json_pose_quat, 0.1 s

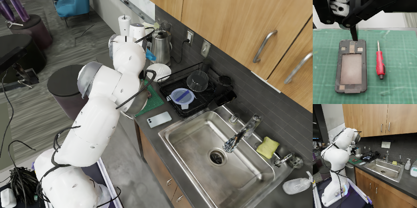R 503 483 126, -13 0 -99, 5 100 -1, 89. Camera 161 -269 909, 34 51 -79, 83 -55 0
{"arm": {"position": [0.503, 0.483, 0.126], "rotation": [0.064, -0.028, -0.998, 0.003], "gripper": 0.089}}

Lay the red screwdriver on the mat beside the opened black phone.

{"arm": {"position": [0.504, 0.485, 0.125], "rotation": [0.062, -0.024, -0.998, -0.002]}}
